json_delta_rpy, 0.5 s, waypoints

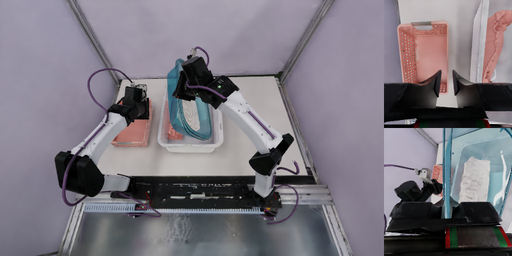R 340 84 350, 61 57 -55, 22 -79 -57, 11. L 354 275 172, 66 10 -74, 5 -99 -9, 29. Camera -106 -24 859, 49 6 -87, 6 -100 -3

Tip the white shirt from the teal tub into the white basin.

{"right": {"position": {"x": 22.1, "y": -24.0, "z": 35.0}, "rotation": {"roll": 30.8, "pitch": 6.8, "yaw": -2.0}, "grip": 0.00}, "left": {"rotation": {"roll": 0.0, "pitch": 0.1, "yaw": -0.1}}}
